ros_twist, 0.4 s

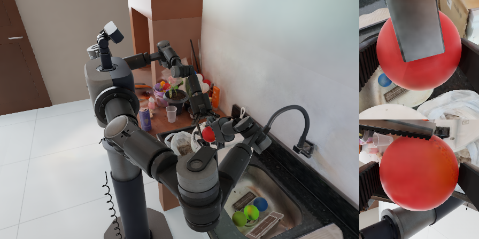R 360 -292 268, 10 73 -68, 9 -68 -72, 72. L 360 -293 264, -7 -81 -58, -94 24 -23, 67. Camera -67 -994 902, 31 77 -56, 93 -37 0

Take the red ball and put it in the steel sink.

right_twist: {linear: {x: 0.000, y: 0.000, z: 0.000}, angular: {x: 0.00, y: 0.00, z: 0.00}}
right_gripper: {position: 0.068}
left_twist: {linear: {x: -0.003, y: 0.000, z: 0.002}, angular: {x: 0.00, y: -0.01, z: 0.00}}
left_gripper: {position: 0.061}
